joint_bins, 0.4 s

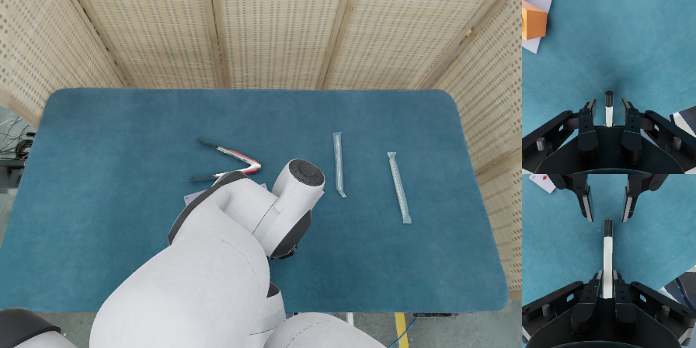R joints 31 10 18 -152 -60 154 90, 274 38 36, 29 -17 -94, -51 -86 0, 13. L joints -46 19 11 -130 -6 128 -45, 360 -13 56, -29 19 -94, -51 -86 -1, 40. Camera 248 2 856, 37 1 -93, 6 -100 2

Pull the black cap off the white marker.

128 128 128 128 128 128 128 0 128 132 127 127 127 133 129 120
